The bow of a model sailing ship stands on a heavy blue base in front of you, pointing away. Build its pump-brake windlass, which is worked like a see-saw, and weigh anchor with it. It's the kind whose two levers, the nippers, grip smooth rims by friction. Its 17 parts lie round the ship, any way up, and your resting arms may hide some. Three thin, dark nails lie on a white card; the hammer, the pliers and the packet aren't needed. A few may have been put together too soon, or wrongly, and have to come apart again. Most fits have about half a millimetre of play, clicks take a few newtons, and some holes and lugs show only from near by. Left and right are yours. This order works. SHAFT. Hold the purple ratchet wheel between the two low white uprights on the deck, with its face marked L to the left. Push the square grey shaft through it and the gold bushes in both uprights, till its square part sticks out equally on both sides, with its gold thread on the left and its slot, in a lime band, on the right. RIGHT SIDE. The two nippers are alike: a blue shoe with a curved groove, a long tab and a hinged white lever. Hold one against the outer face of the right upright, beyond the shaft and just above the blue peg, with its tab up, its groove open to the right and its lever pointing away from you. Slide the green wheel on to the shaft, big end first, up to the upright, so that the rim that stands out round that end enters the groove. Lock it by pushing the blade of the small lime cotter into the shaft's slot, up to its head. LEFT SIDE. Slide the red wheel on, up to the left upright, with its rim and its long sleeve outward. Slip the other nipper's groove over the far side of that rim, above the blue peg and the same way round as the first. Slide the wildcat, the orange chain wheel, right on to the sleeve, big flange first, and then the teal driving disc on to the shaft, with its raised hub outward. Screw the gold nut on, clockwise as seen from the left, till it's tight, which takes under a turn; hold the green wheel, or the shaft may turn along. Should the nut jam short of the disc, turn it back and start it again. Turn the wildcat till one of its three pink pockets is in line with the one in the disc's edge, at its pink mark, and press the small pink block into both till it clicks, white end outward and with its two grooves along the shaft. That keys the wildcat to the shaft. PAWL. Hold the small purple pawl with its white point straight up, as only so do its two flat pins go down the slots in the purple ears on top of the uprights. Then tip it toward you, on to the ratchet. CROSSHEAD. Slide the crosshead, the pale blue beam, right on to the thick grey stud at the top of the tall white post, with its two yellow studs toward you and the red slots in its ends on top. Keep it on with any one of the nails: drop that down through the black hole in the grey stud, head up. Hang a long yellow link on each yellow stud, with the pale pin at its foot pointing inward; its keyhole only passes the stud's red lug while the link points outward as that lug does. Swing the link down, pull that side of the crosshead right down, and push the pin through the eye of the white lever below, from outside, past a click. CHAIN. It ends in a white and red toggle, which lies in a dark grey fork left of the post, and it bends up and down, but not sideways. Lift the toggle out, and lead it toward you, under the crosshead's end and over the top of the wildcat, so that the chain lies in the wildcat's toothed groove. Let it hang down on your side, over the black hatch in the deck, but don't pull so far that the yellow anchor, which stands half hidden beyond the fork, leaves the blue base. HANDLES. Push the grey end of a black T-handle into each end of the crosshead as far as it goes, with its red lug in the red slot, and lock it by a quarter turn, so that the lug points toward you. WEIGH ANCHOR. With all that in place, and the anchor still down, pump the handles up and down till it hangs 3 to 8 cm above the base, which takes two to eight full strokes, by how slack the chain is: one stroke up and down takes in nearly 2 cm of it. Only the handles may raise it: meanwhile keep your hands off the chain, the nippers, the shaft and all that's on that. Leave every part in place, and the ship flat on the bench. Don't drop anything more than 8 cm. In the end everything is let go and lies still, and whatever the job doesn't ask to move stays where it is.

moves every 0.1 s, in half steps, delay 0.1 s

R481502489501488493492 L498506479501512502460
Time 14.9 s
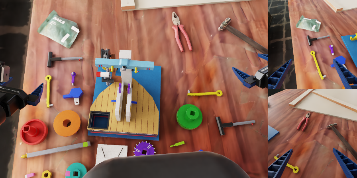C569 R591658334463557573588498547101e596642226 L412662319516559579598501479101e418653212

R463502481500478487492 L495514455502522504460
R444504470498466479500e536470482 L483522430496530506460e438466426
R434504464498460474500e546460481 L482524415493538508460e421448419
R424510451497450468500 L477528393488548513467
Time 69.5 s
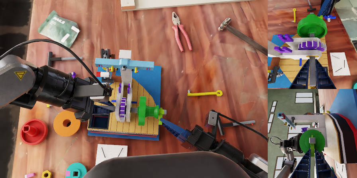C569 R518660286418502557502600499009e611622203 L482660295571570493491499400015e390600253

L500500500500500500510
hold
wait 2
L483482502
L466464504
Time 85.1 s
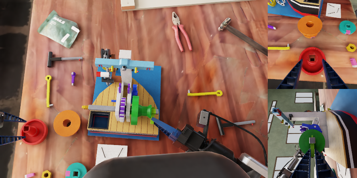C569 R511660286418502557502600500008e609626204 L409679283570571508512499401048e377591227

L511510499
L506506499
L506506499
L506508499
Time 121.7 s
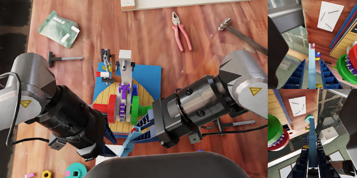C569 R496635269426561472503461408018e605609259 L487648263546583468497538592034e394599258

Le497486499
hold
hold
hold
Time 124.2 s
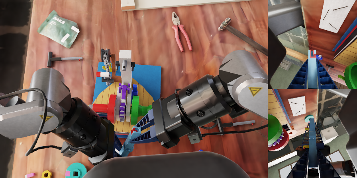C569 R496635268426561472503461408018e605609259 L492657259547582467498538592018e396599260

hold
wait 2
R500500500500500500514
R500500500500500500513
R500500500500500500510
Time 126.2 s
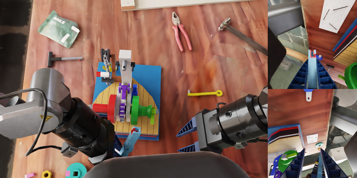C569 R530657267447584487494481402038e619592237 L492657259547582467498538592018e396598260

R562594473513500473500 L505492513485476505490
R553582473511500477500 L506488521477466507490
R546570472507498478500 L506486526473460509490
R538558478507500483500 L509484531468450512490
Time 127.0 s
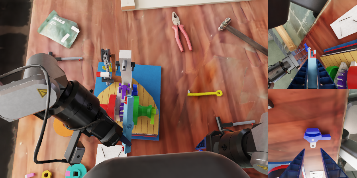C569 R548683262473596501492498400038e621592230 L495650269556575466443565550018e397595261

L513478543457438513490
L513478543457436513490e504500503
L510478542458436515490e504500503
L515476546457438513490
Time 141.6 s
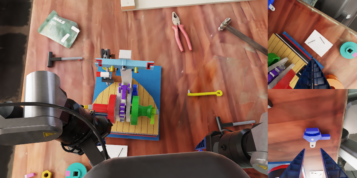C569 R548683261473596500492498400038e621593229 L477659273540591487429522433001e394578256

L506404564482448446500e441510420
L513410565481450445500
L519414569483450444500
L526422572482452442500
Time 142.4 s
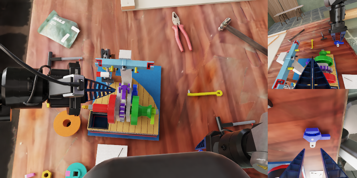C569 R548683261473596500492498400038e621593229 L487626300593533516508524403001e381586239

L522454565481466454500e503582496
L520472557485470461500e508586498
L516484553489472465500
L510514529492482479500
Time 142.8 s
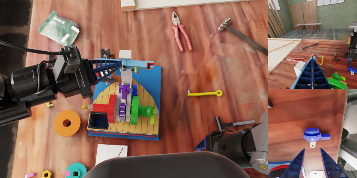C569 R548683261473596500492498400038e621593229 L491618313593507537536505407001e382601239

L506538512495492489500
L501528506
L499508503
hold
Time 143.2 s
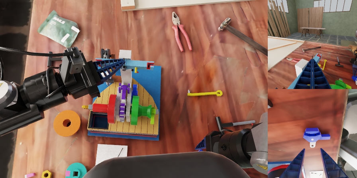C569 R548683261473596500492498400038e621593229 L493623316591501542542499409001e384611238

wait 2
L498500501503498501500
L498502501
L499504498502500504500
L499504498
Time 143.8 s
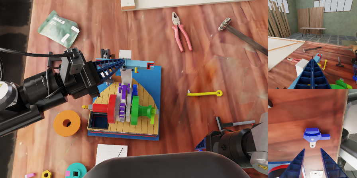C569 R548683261473596500492498400038e621593229 L492623316590501543543500410001e384611238

L498504501
L498504501502498504500
hold
hold
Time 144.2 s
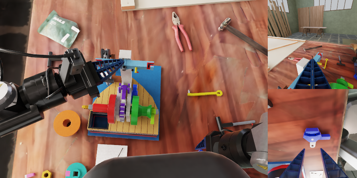C569 R548683261473596500492498400038e621593229 L492623316590502543543502410001e384610238

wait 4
L500502500
L502502499497502499500
hold
hold
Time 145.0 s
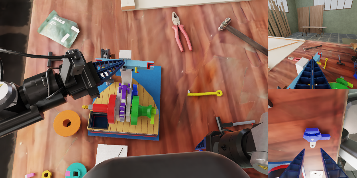C569 R548683261473596500492498400038e621593229 L492624316590503543543502410001e384610238

hold
hold
L500504500
L499506498
L499508498
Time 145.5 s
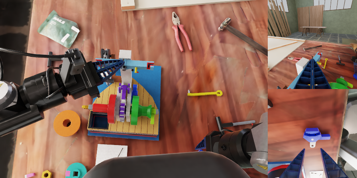C569 R548683261473596500492498400038e621593229 L492624316590503543543501410001e384610238

L500508500
L500508500
L500508500
L498510501
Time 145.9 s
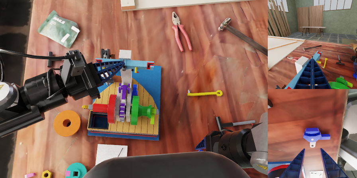C569 R548683261473596500492498400038e621593229 L492625316591503542542501409001e384611238

L498510501
L498510501
L500510500
L500508500
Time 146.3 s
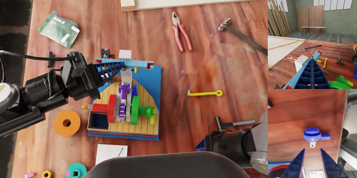C569 R548683261473596500492498400038e621593229 L492626316591503542542501409001e385612238

L500504500
hold
hold
L498502501499500498514
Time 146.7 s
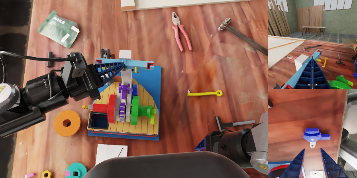C569 R548683261473596500492498400038e621593229 L492627316590503542542501409001e385612238

L498502501499500498513
R496514500 L500500500500498500509
R493526499499498503500
R493518499
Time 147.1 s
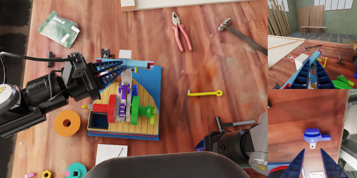C569 R548685261472596500492498400038e621595229 L492627316590503543543500410013e385613238

R496516502
R495518503
R496514500
R496510502
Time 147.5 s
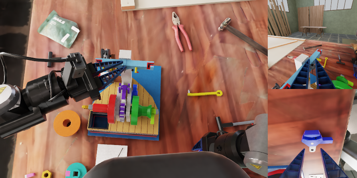C569 R546689261471596500493497400038e620600228 L492627316590503543543501410013e385613238

R496512502
R496512502
R496510500
R498510501
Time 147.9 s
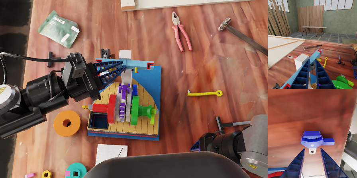C569 R546691261471596500493497400038e620603228 L492627316590503543543501410013e385613238

R498512501
R498510501
R498504501
hold
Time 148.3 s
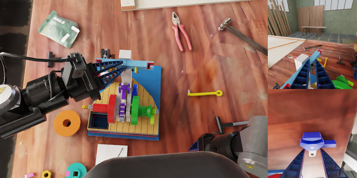C569 R545693261471596500493497400038e619605228 L492627316590503543543501410013e385613238

R501500502500500500468
R501500502500500500468
R501500502500500500481
R500500500500500500490
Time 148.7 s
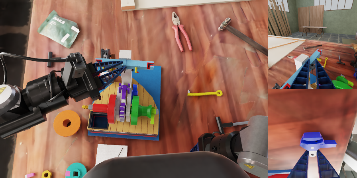C569 R545693261471596500493497400017e619605228 L492627316590503543543501410013e385613237

R500500500500500500490
R500500500500500500490
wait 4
R500476500 L480498492
R500452500 L462498483
R496442509493508504490 L459498472488510499500
R489444514483514511490 L462496461477520498500
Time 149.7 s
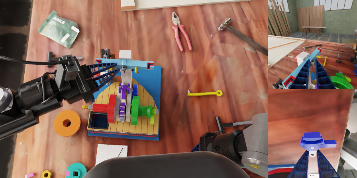C569 R544685260469595497490493401017e620601230 L487627312592503540540497408013e383609235

R475448531471530519490 L474494462466528499514
R461450538463544523490 L488494459459534498514
R444444540461552524490 L493492461461534498508
R434436538459558525490 L493494463462532499500
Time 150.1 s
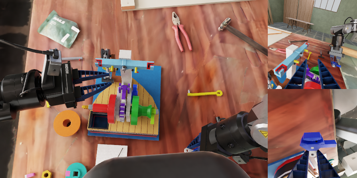C569 R538675265455588485469469410017e619600233 L483626304598509519521473406027e381601237

R429432536459558525490 L494494467466528499500
R429432536458558524490 L496494471470526499500e518508531
R427432537456556524490 L496496475475522499500e516514528
R425432538455554527490e487536509 L497494481479518499500
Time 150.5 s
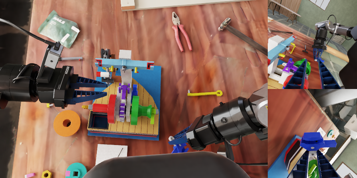C569 R521660273430570484444433452017e617606237 L482624296599510494500449414027e384600244

R426432540454554528490e486538507 L500498491488510499500
R426434540453554526490
R430440542453550526490
R430446540454548528490
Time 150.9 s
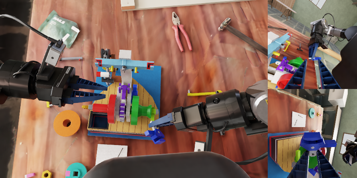C569 R506646281414550494449414503017e614612239 L482624295599509490496445417027e386601246

R437456539457544526490
R444464535463538523490
R452472533469532523490e482528509
R458476528472528521490e484528508
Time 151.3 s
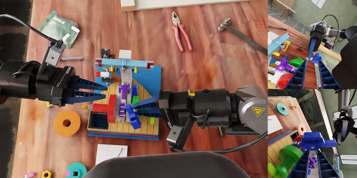C569 R494639290407535509472413541017e612616241 L482624295599509490496445417027e386601246

R465480524475524517490
R471482519480518514490
R485490510490508507490
R494496501
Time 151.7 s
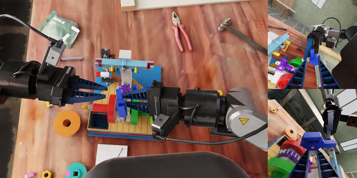C569 R489636294406528518487418556017e610618242 L482624295599509490496444417027e386601246

hold
hold
hold
L515500499
L528500497
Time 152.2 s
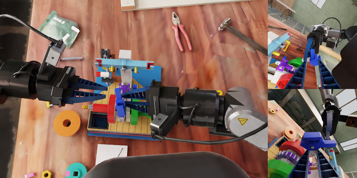C569 R489635294405527518487418556017e610618243 L482624295599509490497444417027e386601246

L524498494
L521500496
L519502497
L516500496
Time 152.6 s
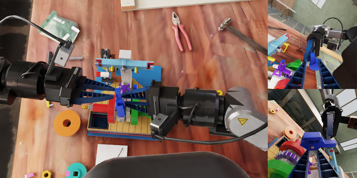C569 R489635294405527518487418556017e610619243 L487624294599509490496444417027e387602248

L511500499
L511500499
L511500499
L510500497
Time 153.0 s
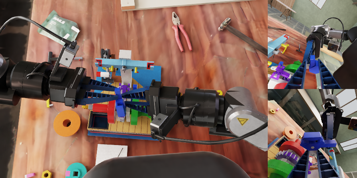C569 R489635294405527518487418556017e610619243 L489624294599509490496444417027e387602248

L513500498
L513500498
L506500499
hold
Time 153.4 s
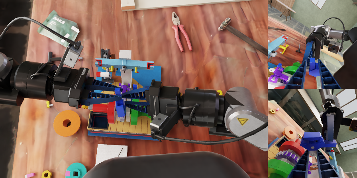C569 R489635294405527518487418556017e610619243 L491624294599509489496444417027e388603249

L500500500500500500473
L500500500500500500473
L500500500500500500487
L500500500500500500490
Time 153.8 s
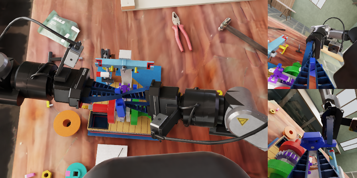C569 R489635294405527518487418556017e610619243 L491624294599509489496444417011e388603249

L500500500500500500490
L500500500500500500490
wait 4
R500500500500500500514
R500500500500500500513
R500500500500500500509
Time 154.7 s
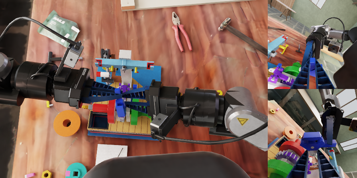C569 R489635294405527518487418556023e610618243 L491625294599509489496444417011e388603249

hold
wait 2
R521494496
R541490493
R563490492
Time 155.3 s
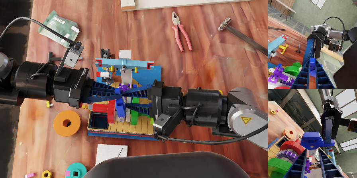C569 R491634294405527517487418556028e611618241 L491625294599509489496444417011e388603249

R576490491
R591492494
R603496495
R604498497e508502424
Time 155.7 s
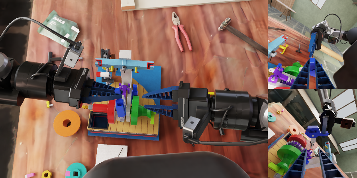C569 R507631291405527516486418556028e616614228 L491625294599509489496444417011e388603249

R599496497e502506434
R587494499
R579496500
R564496499 L482508514511500504490
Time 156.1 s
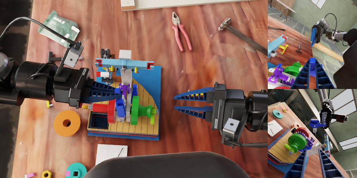C569 R526630290405527517486418556028e617614217 L491625294599509489496444417011e388602249

R555496499 L465516529522500509490
R531498500 L449522546531502513490
R510500502 L440524555539506514490
L448548551536506513490
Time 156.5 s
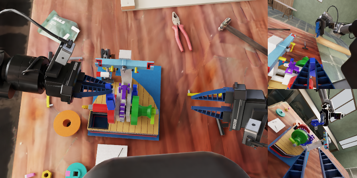C569 R534629290405528518487418556028e617614213 L483629300598518490498460408011e389602251

L456570542532508511490
L479578533524510503490
L500572531518508500490
L514562518511506499490
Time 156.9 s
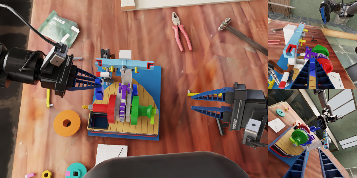C569 R534629290405528518487419556028e617614213 L476644309596526488493483402011e395607256

L518552509
L514536502
L509524500
L505518502
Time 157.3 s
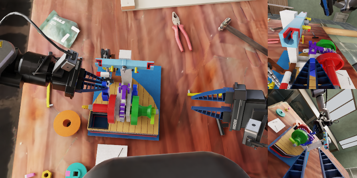C569 R534629290405528518487418556028e617614213 L479651310596526487491484402011e400612259

L506520499
L504514498
L502506499
hold
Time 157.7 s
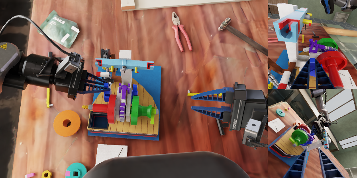C569 R534629290405527518487418556028e617614213 L480654310596526487491484402011e401614260

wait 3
L504502500
L509502500
L508502498
L508500498
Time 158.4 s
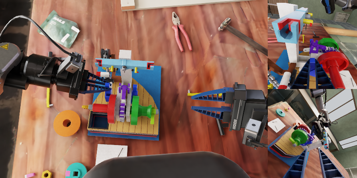C569 R534629290405527518487418556028e617614213 L481654310596526488492485402011e402614260

L510500497
L508500498
L508500498e496490500
L510500497e496490500
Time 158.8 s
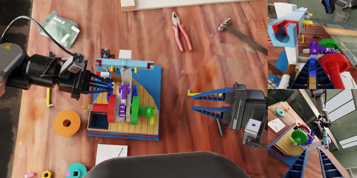C569 R534629290405527518487418556028e617614213 L483654310596525488492484402011e402614260

L508500498
L506500499
L508500498
L508500498
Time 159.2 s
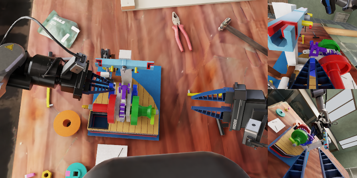C569 R534629290405527518487418556028e617614213 L484654310596526488492484402011e402613260

L504500498
hold
hold
L502500499501500502514
L502500499501500502513
